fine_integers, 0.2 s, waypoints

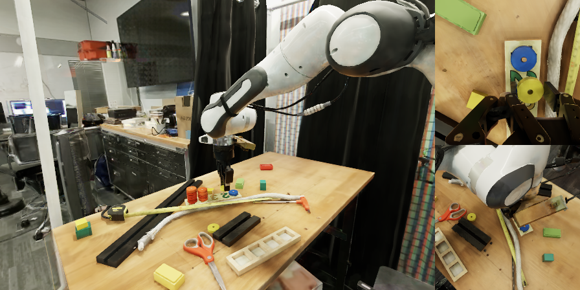R 682 -63 56, 0 -3 -100, -89 46 -2, 35. Camera 130 478 406, 71 -66 -24, -69 -73 -4
68166,-6281,5595,16194,-26758,481,3543

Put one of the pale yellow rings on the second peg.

68461,-5687,5944,16537,-26651,1,1634
